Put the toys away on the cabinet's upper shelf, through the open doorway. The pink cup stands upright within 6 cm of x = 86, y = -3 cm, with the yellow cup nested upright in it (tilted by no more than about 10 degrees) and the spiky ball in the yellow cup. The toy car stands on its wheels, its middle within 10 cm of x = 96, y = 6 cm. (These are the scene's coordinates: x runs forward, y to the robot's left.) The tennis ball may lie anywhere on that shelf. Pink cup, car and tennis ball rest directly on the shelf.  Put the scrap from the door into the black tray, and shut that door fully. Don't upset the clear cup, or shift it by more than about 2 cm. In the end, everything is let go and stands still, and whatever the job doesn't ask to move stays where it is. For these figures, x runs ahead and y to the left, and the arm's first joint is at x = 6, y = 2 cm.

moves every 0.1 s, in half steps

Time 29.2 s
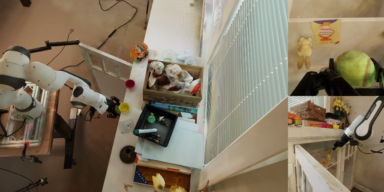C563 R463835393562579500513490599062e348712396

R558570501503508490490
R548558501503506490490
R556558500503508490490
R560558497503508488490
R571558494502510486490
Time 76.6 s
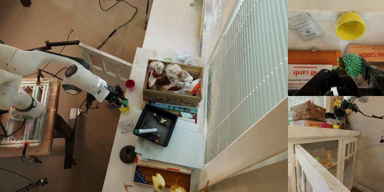C563 R475765375562578492514499599032e321699400

R487528502
R490522503
R492516503
R494514502
R496514501
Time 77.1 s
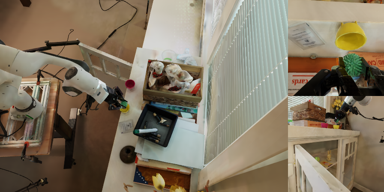C563 R474770375562578492514499599032e321699400

R496514501
R498510501
R498506501
hold
hold
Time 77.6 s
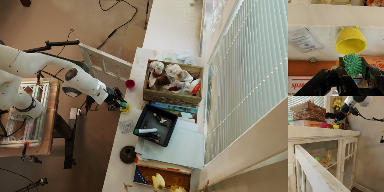C563 R473772375562578492514499599032e321699400

hold
hold
hold
hold
R500498497
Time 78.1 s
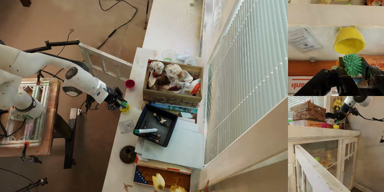C563 R473772376563578491516499599032e321699401

R501498494
R500498497
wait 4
R500504500
R500510500
R498516501
R498522501
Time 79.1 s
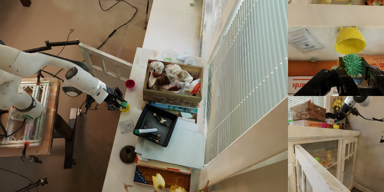C563 R473772376563577490516499599032e320699400

R498524501
R498520501
R501516502
R503512500
R503510500
R503510500
R503510500
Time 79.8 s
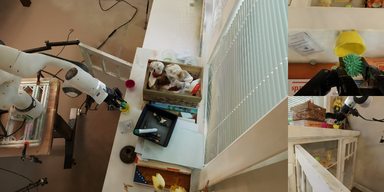C563 R472774376563577491516499599032e321699401

R503510500
R504508499
R502506499
R502502499
hold
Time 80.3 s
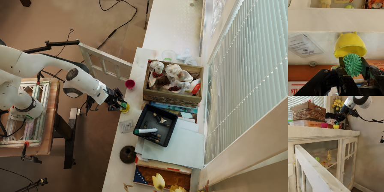C563 R473775376562578490516499599032e321699400

hold
hold
R500498500499500498540
R500498500499500498540
R500498500499500498540
R499500498500500500540
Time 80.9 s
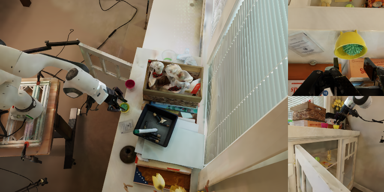C563 R473775376563577490516499599054e321699400

R497500500500500500530
R497500500500500500521
R497500500500500500512
hold
hold
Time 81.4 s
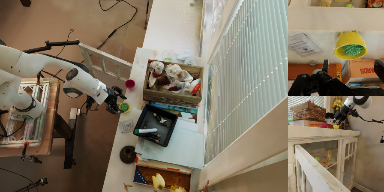C563 R473775376563577490516499599079e321699400

hold
R499506498
R499510498
R500514500
R500518500
R502520499
R504520499
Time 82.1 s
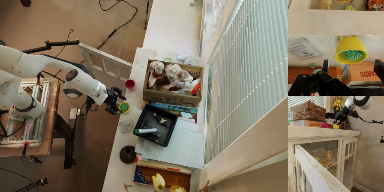C563 R472777376563577490516499599079e321699400

R506522498
R506522498
R506522498
R506516498
R506510498
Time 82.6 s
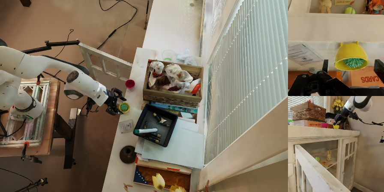C563 R472780376563577490516500599079e323699400

R506506498
R506502498
R506502498
R506502498
R506500498
R504500499
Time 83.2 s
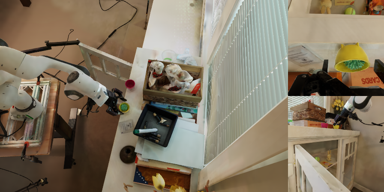C563 R472781376563577490516500599079e323700400

R504498499
R504496499
R504496499
R504498499
hold
hold
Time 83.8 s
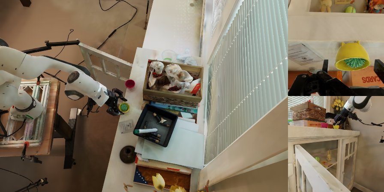C563 R473781376563577490516500599079e324700400

hold
R498500501500500500460
R498500501498500501460
R498500501498500501460
R498500501498500501460
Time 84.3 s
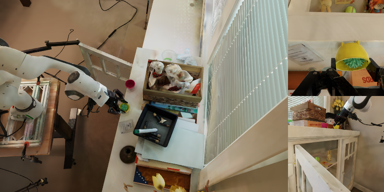C563 R473781376563577490516499599057e324700400

R497500502498500501460
R497500502498500501460
R497500502498500501460
hold
hold
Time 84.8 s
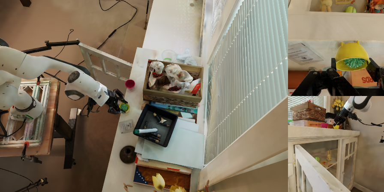C563 R473781376563577489516500599056e324700400

hold
hold
hold
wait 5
R500468517500496503490
R505436536500492507490
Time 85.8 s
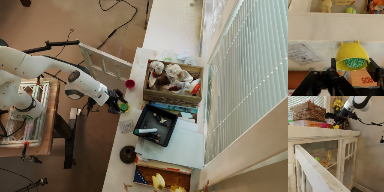C563 R473781376562577489516500599056e324700400

R518412574502486509490
R527400605501482512490
R531426614501480512490
R533456613500480513490
R535484599501482512490
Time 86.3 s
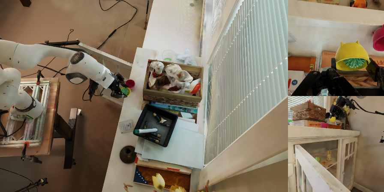C563 R475766393556583495507501600056e321699403

R534498572500486510490
R536510561500488510490
R534514552502490509490
R533516550502490509490
R531514547502490506490
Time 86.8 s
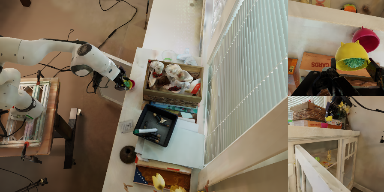C563 R477767405550587498501501600056e325700404

R529510541502492506490
R526508538502492503490
R524506532502492503490
R523506530502494503490
R523506530502494503490
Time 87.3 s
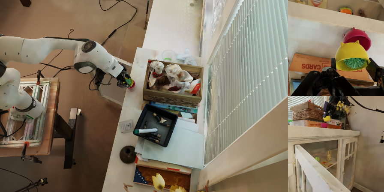C563 R478768410546589499498502600056e329701405

R523506530502494503490
R523506527503494500490
R521504521503494500490
R520504517
R518502514
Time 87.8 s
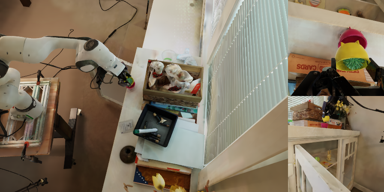C563 R479769413544590500497502600056e330702406

R518502514
R517502512
R515502514
R512502509
R508502504
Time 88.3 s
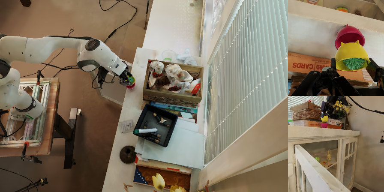C563 R481769414544590501495501600056e332702406

R504500502
hold
hold
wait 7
R497504500
R497512502
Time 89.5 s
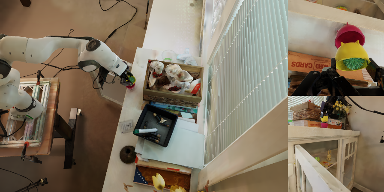C563 R481769414545589502495501600056e333703406

R497516502
R497522502
R497526500
R497524500
R504522499
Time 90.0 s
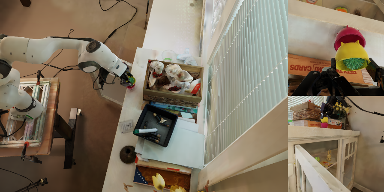C563 R481772415545589502494501600056e333703406

R508520501
R511516502
R508516501501500494490
R506516501501500492490
R497516500501500484490
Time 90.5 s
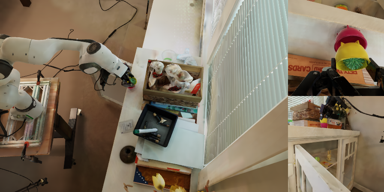C563 R483773415547588502494500600056e334703406

R490518500500500480490
R482516499500500477490
R472512499502500476490
R466508498500502477490
R463506498500502480490
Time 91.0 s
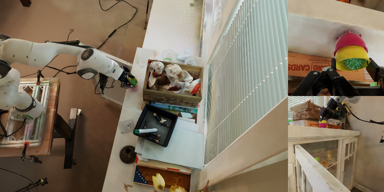C563 R484776415561579504494500600056e331702406

R466508498500502487490
R470510500500502493490
R500500500500500500490
R500500500500500500490
hold
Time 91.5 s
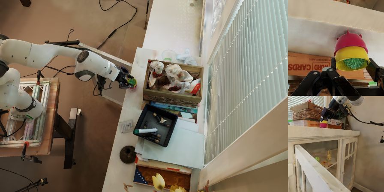C563 R483776414565576504494500600056e329701406

hold
hold
R501500502500500500523
R501500502500500500523
R501500502500500500524
R501500502500500500517
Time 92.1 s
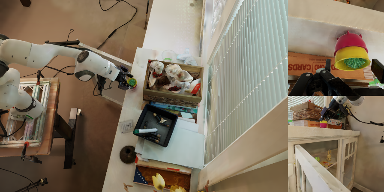C563 R483776414565576504494500600076e329701406

R501500502500500500507
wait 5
R500506500
R499512498500500497500
R499518498
R499520498501502494500
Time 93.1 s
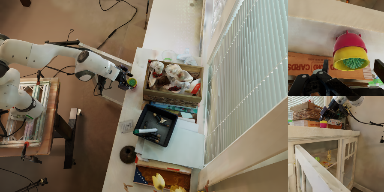C563 R483776415565576504494500600079e329701406

R496524498
R495526496501502494500
R492526496501502494500
R491520494501502494500
R491520494501502494500
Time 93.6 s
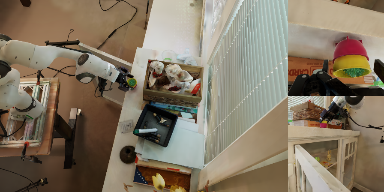C563 R484779415567574504494500600079e331702406

R491522494501502494500
R491524494501502494500
R491522494501502494500
R491516494
R491510494
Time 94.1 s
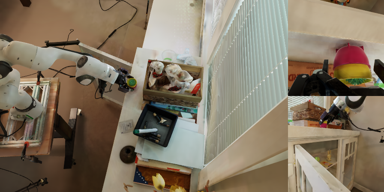C563 R484782415569572505494500600079e332702406

R492506496
R492504496
R492504496
R492502496
R495500496
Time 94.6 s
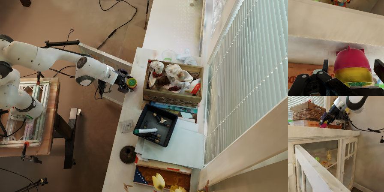C563 R483783414570571504494500600079e332702406

R495498496
R496496498
R496496501
R496496501
R496498501
hold
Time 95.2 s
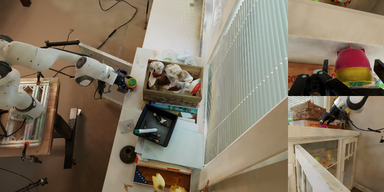C563 R483783414570571504495500600079e331702406

hold
hold
R501500502500500500460
R501500502500500500460
R501500502500500500460
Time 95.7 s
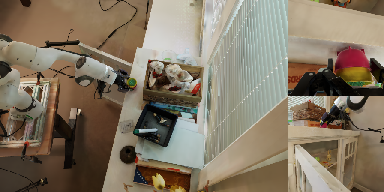C563 R483783414570571504495500600062e331702406

R501500502500500500460
R501500502500500500460
R501500502500500500460
R501500502500500500460
hold
R484474502500500503490
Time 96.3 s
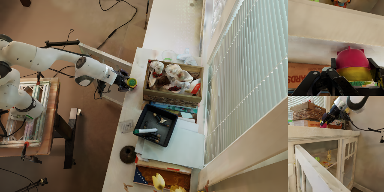C563 R483783414570571504495500600057e331702406

R468446504501500504490
R438456504500500510490
R412474506500500513490
R394500505501498514490
R411512505500498513490
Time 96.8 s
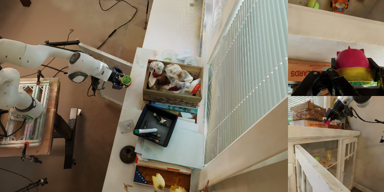C563 R475777415567574504494499600057e322699405

R417534503500498513490
R423548501501500514490
R420562500501500514490
R436574496500500513490
R452582493500500510490
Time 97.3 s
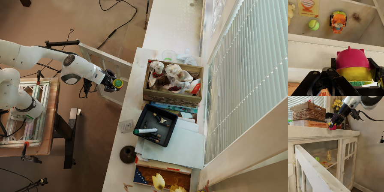C563 R460788415560580504494499600057e315697404

R470588490500500507490
R487564492
R504570492500500503490
R517576490
R523590487498502501490
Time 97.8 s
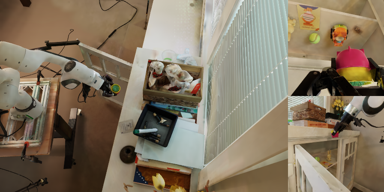C563 R455800414557582504495499600057e317698404

R524574489
R529578488
R533580487
R539588485500502500490
R536570485
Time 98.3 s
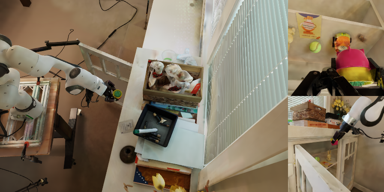C563 R457815412556583503496499600056e328701405

R542572483
R550576483
R553586480500504497490
R548570484
R552576486
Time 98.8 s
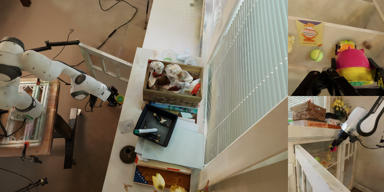C563 R460829409555584502497499600056e340707406

R556578485
R560586480501504494490
R554572482501504494490
R558576484501504494490
R564578482501504492490
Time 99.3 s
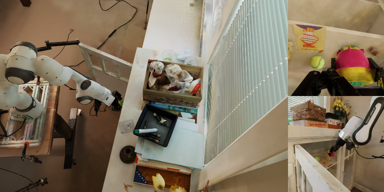C563 R465842408555584502498500600056e352715406

R570584480501506492490
R561570481501506492490
R567572479501506492490
R574574479502506489490
R581578478502506489490
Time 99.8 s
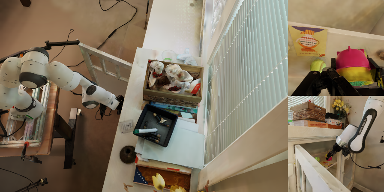C563 R473855405558582501499500600056e364726406

R570566480502506489490
R575568480502506489490
R581570481502506486490
R587570482501506484490
R577560482502506486490
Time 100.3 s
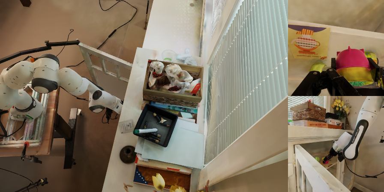C563 R483866404562579500499501600056e372739406

R572556483502506486490
R568548484502506486490
R564540484502506486490
R558536484503506488490
R551530484502506489490
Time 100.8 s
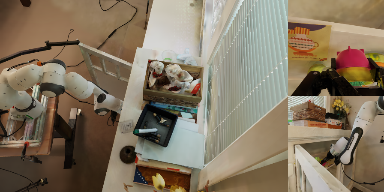C563 R491872403566576500500501600056e377750406

R545526483503506490490
R539524485503506490490
R536522485503504490490
R534522485503504490490
R534522485501506492490
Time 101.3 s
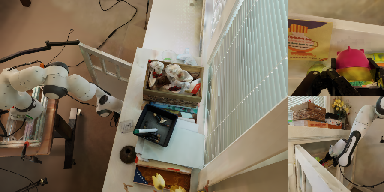C563 R495875402568574499500501600056e379755406

R528520487502506493490
R523516487502504493490
R519512488504504495490
R516510488502504496490
R513508488502504496490
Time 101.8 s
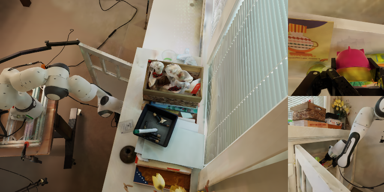C563 R497876402569573499500501600056e380758406

R512508489502504496490
R510510490502504496490
R508508494
R506506498
hold
